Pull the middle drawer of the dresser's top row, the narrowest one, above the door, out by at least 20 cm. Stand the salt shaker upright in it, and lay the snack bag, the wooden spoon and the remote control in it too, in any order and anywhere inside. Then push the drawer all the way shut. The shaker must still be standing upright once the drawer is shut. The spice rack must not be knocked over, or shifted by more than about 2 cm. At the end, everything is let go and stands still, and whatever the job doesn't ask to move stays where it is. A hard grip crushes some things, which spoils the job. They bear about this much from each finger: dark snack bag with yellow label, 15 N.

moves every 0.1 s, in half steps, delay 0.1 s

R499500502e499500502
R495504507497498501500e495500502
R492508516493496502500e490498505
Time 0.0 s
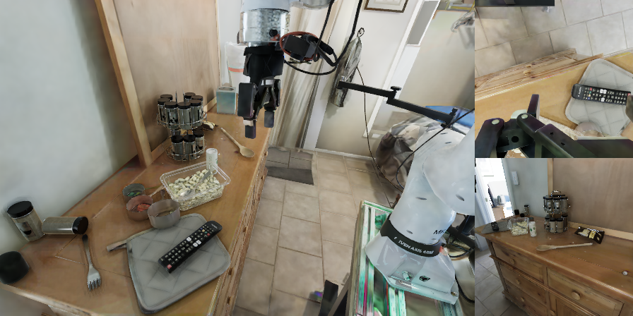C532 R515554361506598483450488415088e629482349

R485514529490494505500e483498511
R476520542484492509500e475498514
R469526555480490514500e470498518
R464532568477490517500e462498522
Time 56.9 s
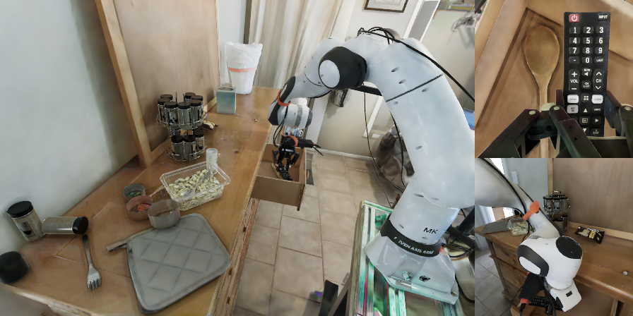C532 R562664482489596473403484484043e579522410

R476580536507498505490
R477574532507498503490
R480564531507498503490
R485546529507498503490
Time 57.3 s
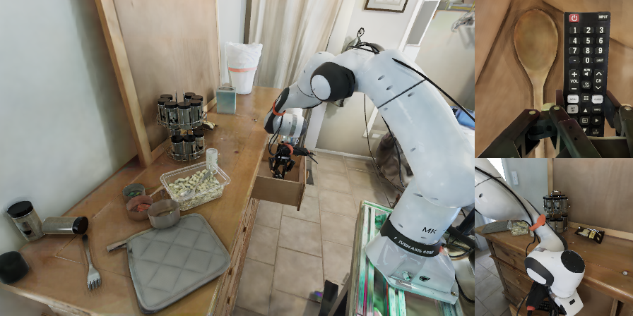C532 R559675484488596473403484484043e577530414

R488540526509498504490
R490534526509498504490
R492530522507498505490
R492528522507498505490
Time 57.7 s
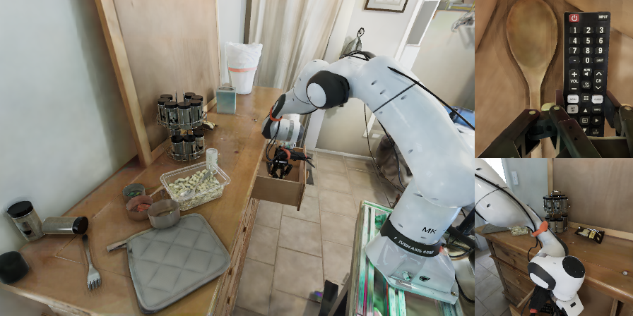C532 R558679484489596474403484484043e576534415

R493526523507498505490
R496518522507498505490
R496518522507498503490
R495518519507498503490
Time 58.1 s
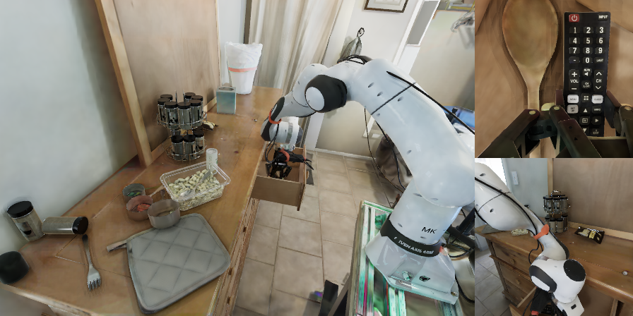C532 R558682485488596473403484484043e576537416

R495520519507498503490
R495516519507498503490
R497512518507498505490
R497510518507498505490
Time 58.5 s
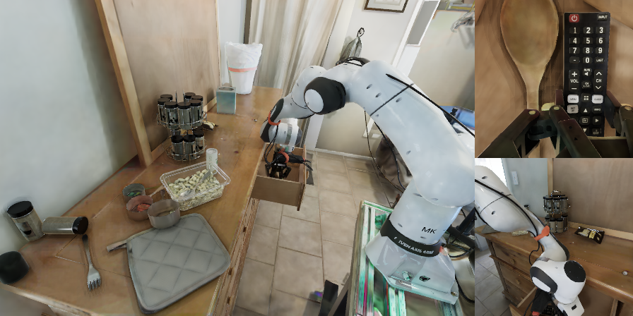C532 R557684485489596473403484483043e576539417

R498510516507500505490
R498510516507498503490
R498510516507498503490
R500508513506498502490
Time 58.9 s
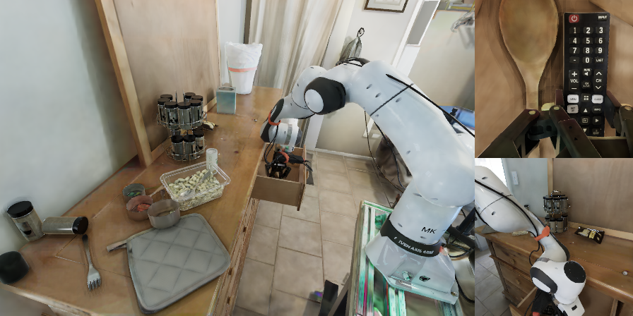C532 R557684486488596474403483483043e576539417

R500506511
R502506507
R500506504
R501506503
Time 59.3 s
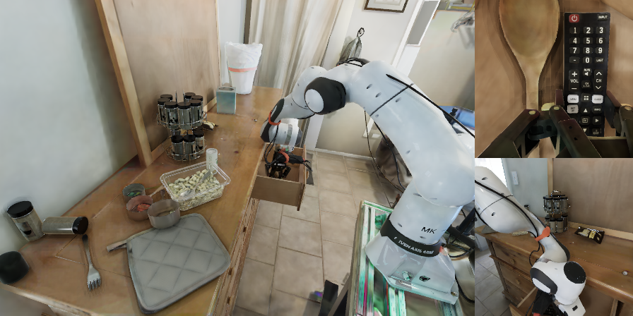C532 R557684487487596475403483483043e576539417

R501506503
R502506501
R502506501502500501515
R502506501502500501515
R502506501502500501515
